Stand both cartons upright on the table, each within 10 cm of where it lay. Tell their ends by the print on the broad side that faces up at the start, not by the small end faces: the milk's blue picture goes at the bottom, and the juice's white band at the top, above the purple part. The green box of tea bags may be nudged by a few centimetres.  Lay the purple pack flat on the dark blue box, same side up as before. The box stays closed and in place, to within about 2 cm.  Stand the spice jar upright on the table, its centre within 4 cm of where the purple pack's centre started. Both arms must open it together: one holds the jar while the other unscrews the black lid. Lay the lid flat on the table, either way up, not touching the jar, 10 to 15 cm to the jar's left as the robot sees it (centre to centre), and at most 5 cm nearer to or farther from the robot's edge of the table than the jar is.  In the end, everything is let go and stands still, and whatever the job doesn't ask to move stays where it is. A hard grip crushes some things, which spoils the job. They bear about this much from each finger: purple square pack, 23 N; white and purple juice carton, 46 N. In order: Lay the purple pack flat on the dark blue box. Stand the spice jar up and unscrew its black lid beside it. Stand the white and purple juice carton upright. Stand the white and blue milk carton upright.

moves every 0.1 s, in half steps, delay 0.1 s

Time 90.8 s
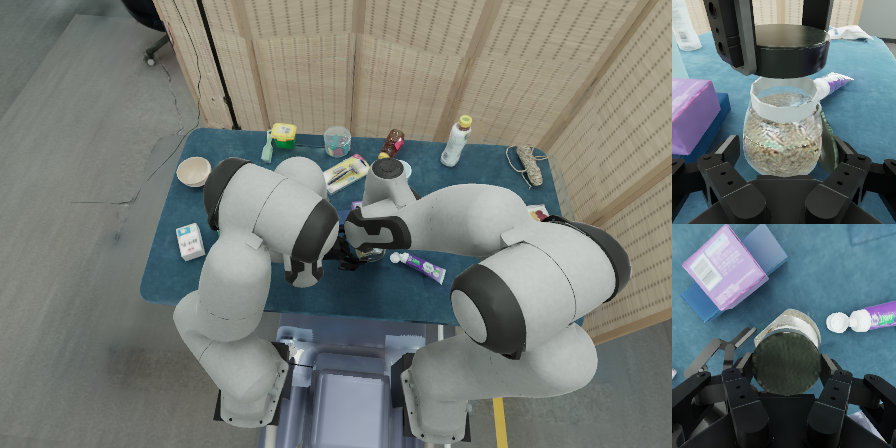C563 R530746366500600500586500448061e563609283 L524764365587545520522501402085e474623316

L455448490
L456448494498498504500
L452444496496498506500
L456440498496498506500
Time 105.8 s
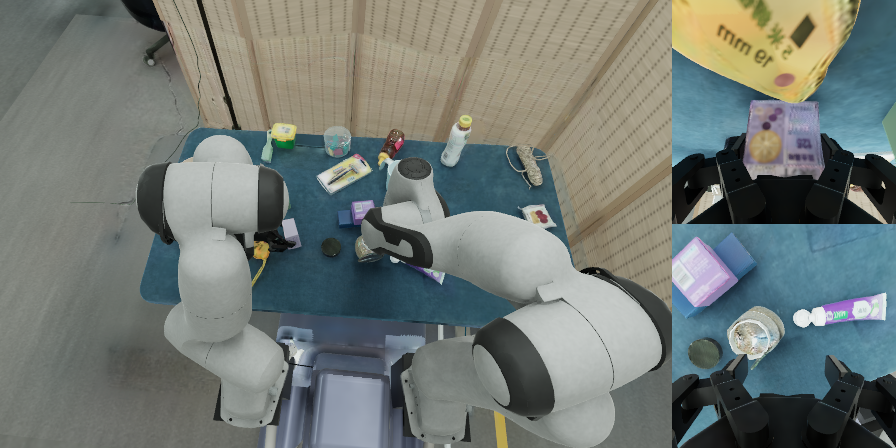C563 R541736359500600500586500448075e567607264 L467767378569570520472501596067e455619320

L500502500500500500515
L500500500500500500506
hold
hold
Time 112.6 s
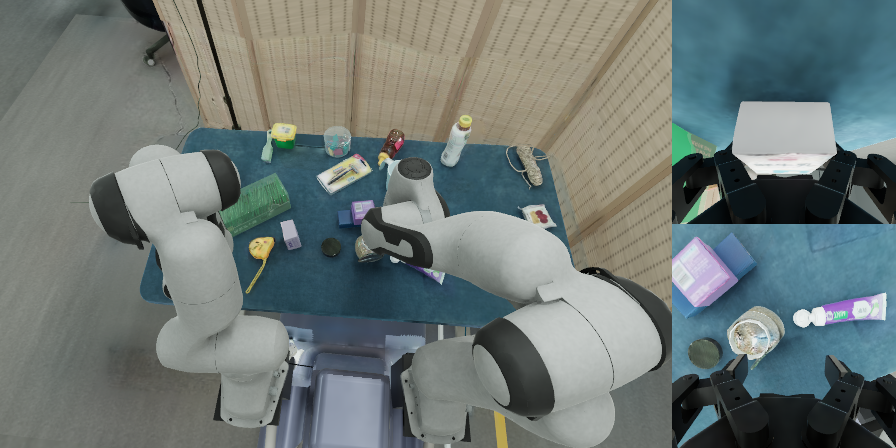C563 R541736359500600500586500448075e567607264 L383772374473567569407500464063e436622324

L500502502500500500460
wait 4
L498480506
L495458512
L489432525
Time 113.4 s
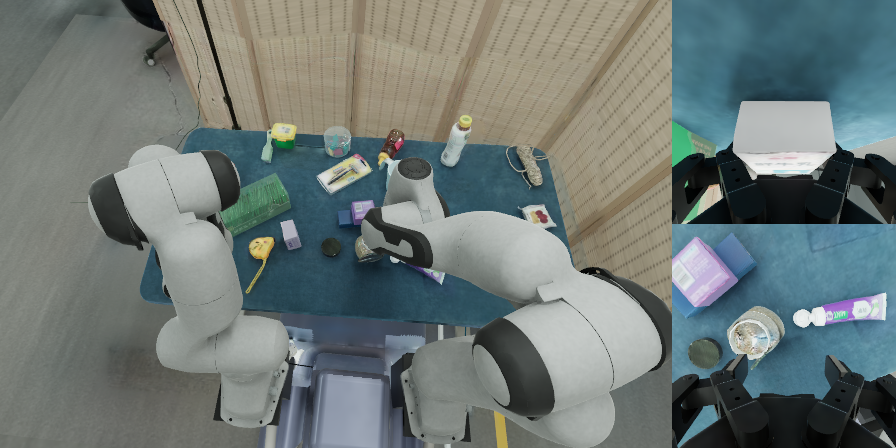C563 R541736359500600500586500448075e567607264 L383771375473567569407500464063e436621323

L485426529
L485438531
L486452533
L493476520
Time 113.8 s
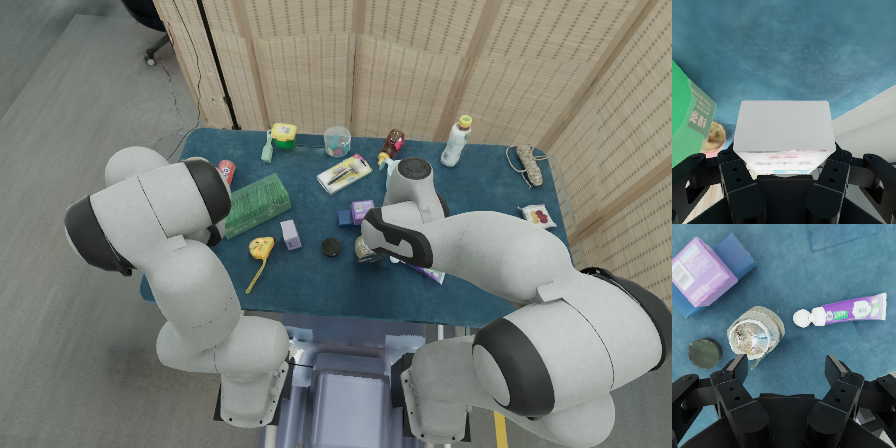C563 R541736359500600500586500448075e567607264 L380757381473567569407500464062e435615312

L498490506
L504500496
hold
L498494504
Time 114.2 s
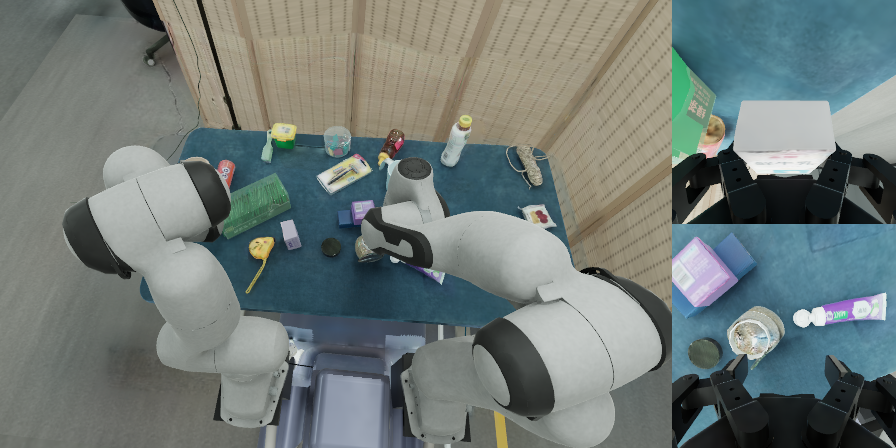C563 R541736359500600500586500448075e567607264 L380756382473567569407500464062e436615311

L498496502
L500496502
hold
hold
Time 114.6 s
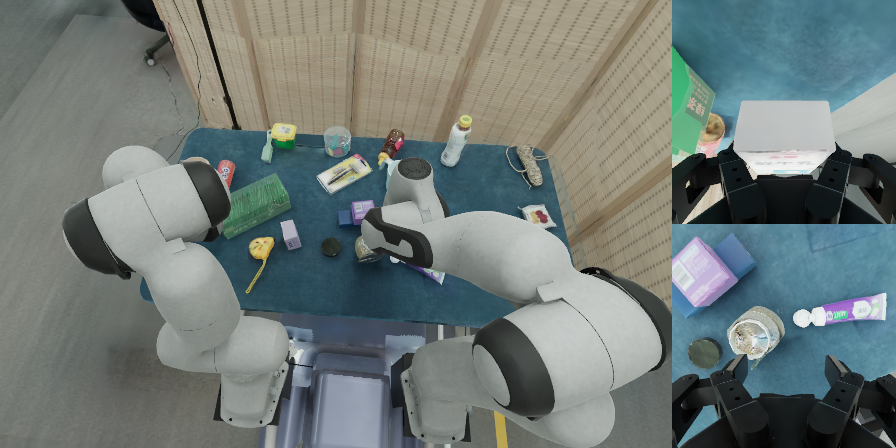C563 R541736359500600500586500448075e567607264 L380755382473567569407500464062e436614311

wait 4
L500500500493518518490
L500500500486536539490
L498500498479550555490
L498502498475560565490
L496502500473564569490
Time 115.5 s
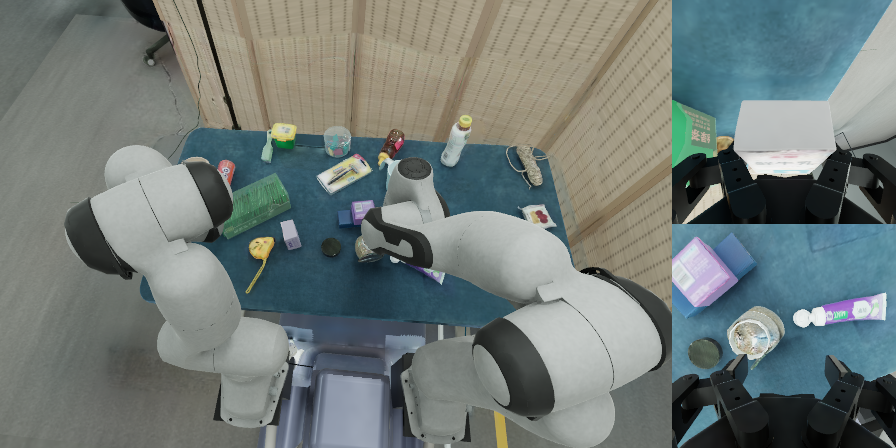C563 R541736359500600500586500448075e567607264 L380755382474567569406467497062e437614311

L496502500473564569490
L496500500475564569490
L496500500475566571490
L496502498473566571490
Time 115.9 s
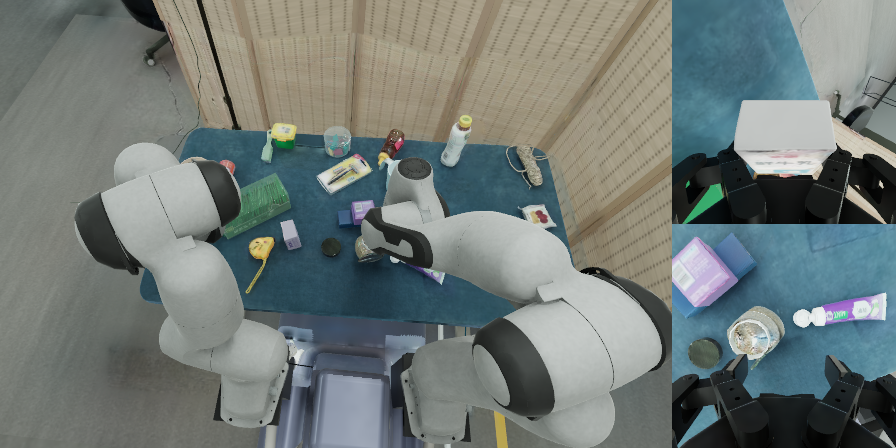C563 R541736359500600500586500448075e567607264 L380755382473567569446430547062e440615312

L496502498473564569490
L498500500475564569490
L496500500475564569490
L496502498475564571490
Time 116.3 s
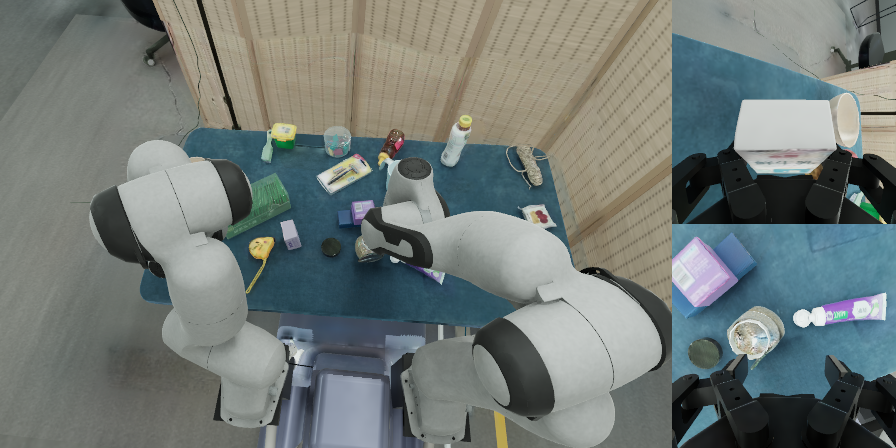C563 R541736359500600500586500448075e567607264 L380756382473567569517432572062e444616315

L496500500473564571490
L496500500475564569490
L496500500475564569490
L496500500479554557490e568528531
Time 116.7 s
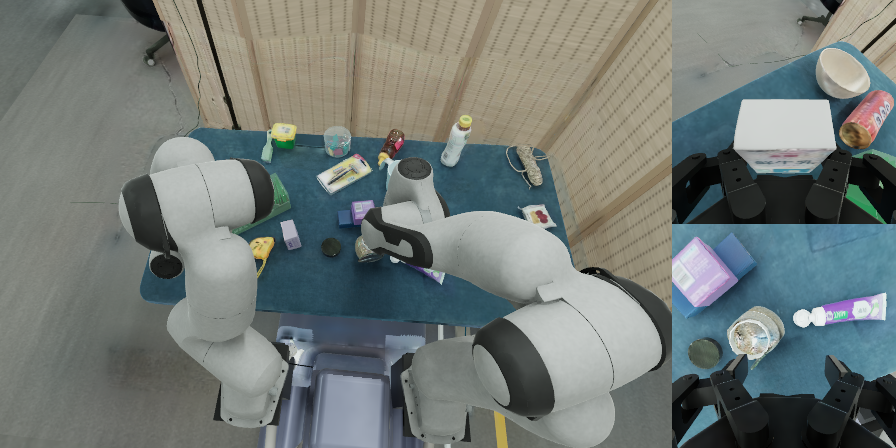C563 R541736359500600500586500448075e567607264 L380756382473566570578472557062e452618319

L496500498482542547490
L498508500491522524490
L494516498500504506490
L494518498
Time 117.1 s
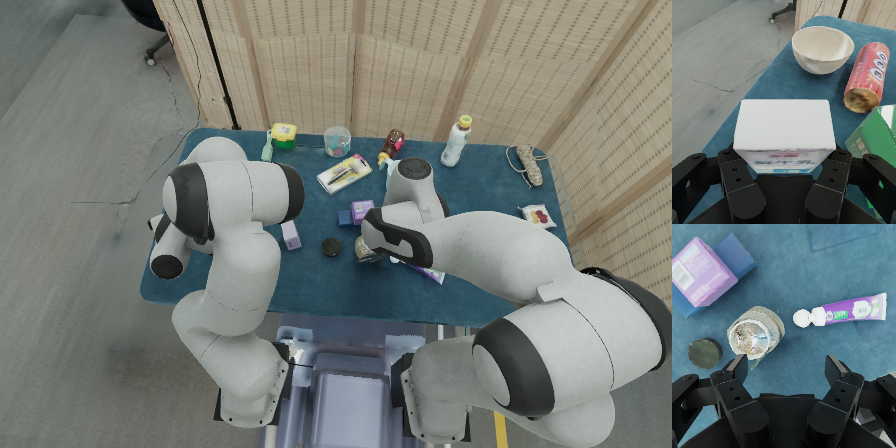C563 R541736359500600500586500448075e567607264 L380757382473566570593500536062e463623324

L494510502
L496510504
L496512502
L494516500
